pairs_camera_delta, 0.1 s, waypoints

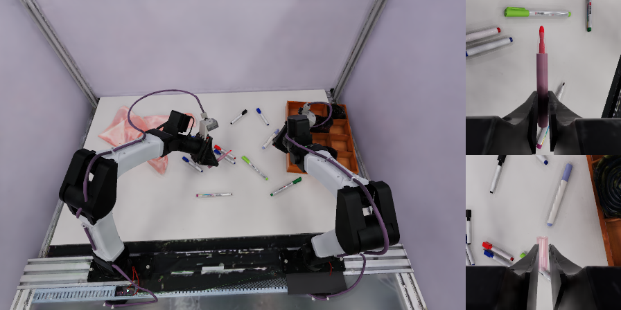R 164 -57 907, -8 -36 93, 86 45 25, 12. L -64 23 889, 82 21 54, 44 37 -82, 11. Camera 864, 0 -54 -84

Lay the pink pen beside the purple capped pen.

R: position x=+26 y=+9 z=-1 rotation rx=-4.1 ry=+1.8 rz=-8.5 grip=-12 | L: position x=-5 y=+19 z=+17 rotation rx=+1.5 ry=-1.3 rz=+7.5 grip=-11
